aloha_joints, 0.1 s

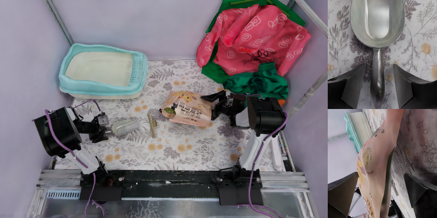R joints -3 113 33 51 -43 78, 382 -183 61, 67 65 -35, -35 -13 -93, 87. L joints 30 97 44 -52 47 108, 226 328 27, 23 -70 -67, -95 -31 1, 52. Camera -177 7 959, 51 2 -86, 1 -100 -2
[0.529, 1.688, 0.766, -0.906, 0.827, 1.891, 0.60, -0.059, 1.972, 0.581, 0.882, -0.757, 1.369, 1.00]

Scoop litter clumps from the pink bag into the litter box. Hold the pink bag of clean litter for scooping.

[0.529, 1.688, 0.766, -0.906, 0.826, 1.891, 0.11, -0.059, 1.969, 0.585, 0.864, -0.754, 1.364, 0.53]
